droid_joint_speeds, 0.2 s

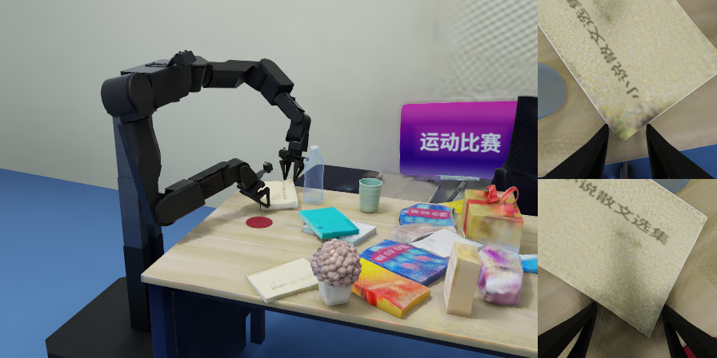R joints -14 0 58 -95 -11 -6 69, 306 136 30, 33 44 -84, 80 -59 1, 69. L joints 73 -61 -107 85 22 -55 -4, 350 330 57, -7 -33 -94, -98 21 0, 39. Camera 977 -1674 820, -31 88 -34, 94 34 0

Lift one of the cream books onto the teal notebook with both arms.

[0.00, 0.01, 0.00, -0.01, -0.01, 0.01, -0.05, 0.34, 0.01, 0.01, 0.00, 0.00, 0.02, -0.02, -0.01, 0.64]
